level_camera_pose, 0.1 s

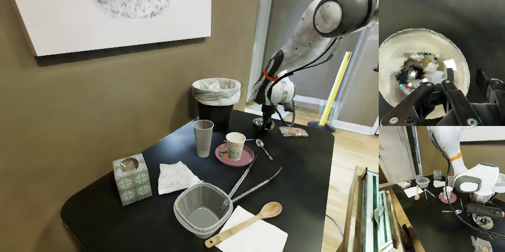R 412 518 913, 3 99 14, -19 14 -97, 36. Camera 568, -2 47 88, 100 4 0
R603629478503599514481514403036

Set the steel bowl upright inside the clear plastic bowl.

R603629478503599514481514403000
